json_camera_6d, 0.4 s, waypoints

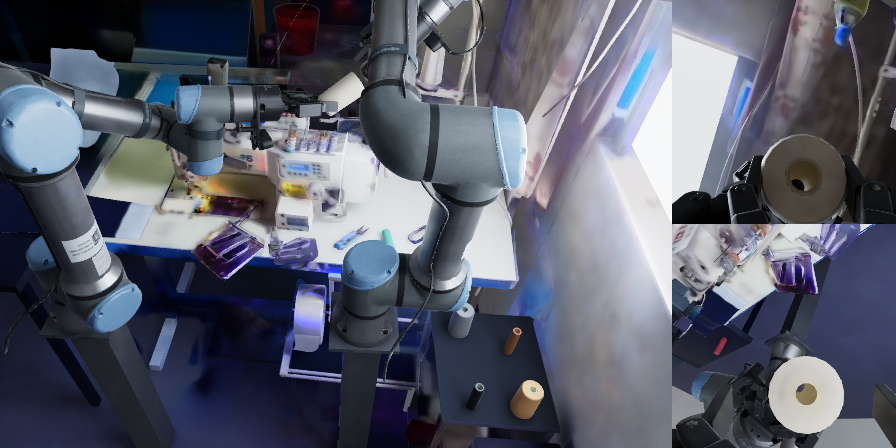R 65 -326 1163, -68 64 35, 56 77 -31, 88. L -14 -263 1162, 95 -7 32, -32 -43 85, 49. Camera 1242, 2 -70 -71
{"right": {"position": [0.065, -0.326, 1.163], "rotation": [0.470, 0.014, 0.883, 0.561, 0.768, -0.310], "gripper": 0.088}, "left": {"position": [-0.014, -0.263, 1.162], "rotation": [-0.075, 0.900, 0.430, -0.316, -0.430, 0.846], "gripper": 0.049}}

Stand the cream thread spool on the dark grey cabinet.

{"right": {"position": [0.029, -0.295, 1.163], "rotation": [0.470, 0.013, 0.883, 0.562, 0.767, -0.310], "gripper": 0.088}, "left": {"position": [-0.014, -0.263, 1.162], "rotation": [-0.075, 0.900, 0.429, -0.316, -0.430, 0.846], "gripper": 0.008}}
